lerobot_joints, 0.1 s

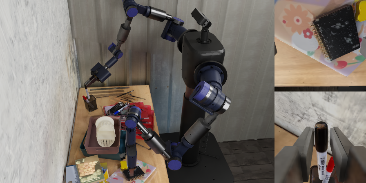R joints 23 89 73 97 -32 -53 23, 663 -220 236, 77 40 -50, 49 -87 6, 17. L joints 58 83 -92 -109 -12 140 -19, 418 464 142, 2 -2 -100, 0 -100 2, 90. Camera 492 1497 1333, -9 -82 -56, -99 10 0
{"right_j1.pos": 22.9, "right_j2.pos": 89.0, "right_j3.pos": 73.5, "right_j4.pos": 97.0, "right_j5.pos": -31.9, "right_j6.pos": -52.6, "right_j7.pos": 23.0, "right_grip.pos": 19, "left_j1.pos": 57.8, "left_j2.pos": 83.0, "left_j3.pos": -92.4, "left_j4.pos": -108.9, "left_j5.pos": -12.1, "left_j6.pos": 139.5, "left_j7.pos": -19.3, "left_grip.pos": 100}

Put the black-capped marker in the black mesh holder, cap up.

{"right_j1.pos": 20.6, "right_j2.pos": 89.2, "right_j3.pos": 73.5, "right_j4.pos": 96.3, "right_j5.pos": -30.4, "right_j6.pos": -53.9, "right_j7.pos": 22.3, "right_grip.pos": 2, "left_j1.pos": 58.2, "left_j2.pos": 83.0, "left_j3.pos": -92.5, "left_j4.pos": -109.1, "left_j5.pos": -12.1, "left_j6.pos": 139.4, "left_j7.pos": -19.2, "left_grip.pos": 100}
